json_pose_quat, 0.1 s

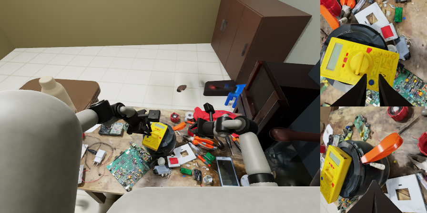R 492 -73 156, 46 60 -66, 11 -77 -62, 0. L 454 112 187, -1 -51 -86, -99 15 -7, 15. Base. Camera 66 59 746, 69 1 -72, 0 -100 -1
{"right": {"position": [0.492, -0.073, 0.156], "rotation": [0.336, -0.910, 0.026, -0.241], "gripper": 0.000}, "left": {"position": [0.454, 0.112, 0.187], "rotation": [0.178, 0.622, -0.736, 0.200], "gripper": 0.015}, "base": [0.000, 0.000, 0.000]}

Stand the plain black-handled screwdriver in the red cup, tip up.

{"right": {"position": [0.488, -0.095, 0.154], "rotation": [0.290, -0.925, 0.016, -0.244]}, "left": {"position": [0.450, 0.118, 0.185], "rotation": [0.176, 0.643, -0.711, 0.222], "gripper": 0.040}}
